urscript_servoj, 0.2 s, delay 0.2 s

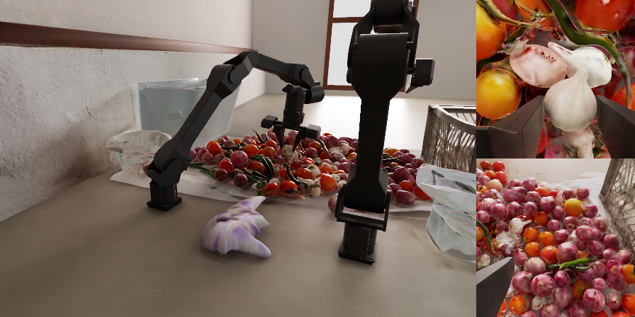R joints 0 70 73 -43 1 0, 354 -234 279, 77 -2 -63, -2 -100 1, 86. L joints -28 130 116 -74 -10 -31, 412 45 71, 12 14 -98, 6 -99 -13, 32. Camera -566 -258 354, 85 42 -30, 45 -90 0
servoj([0.0052, 1.2142, 1.2746, -0.7472, 0.0220, 0.0074]) # right
rq_move(0) # right
servoj([-0.4892, 2.2736, 2.0272, -1.2862, -0.1787, -0.5363]) # left
rq_move(159) # left

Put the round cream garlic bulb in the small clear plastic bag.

servoj([-0.4910, 2.1843, 2.1675, -1.5233, -0.1787, -0.5364]) # left
rq_move(184) # left
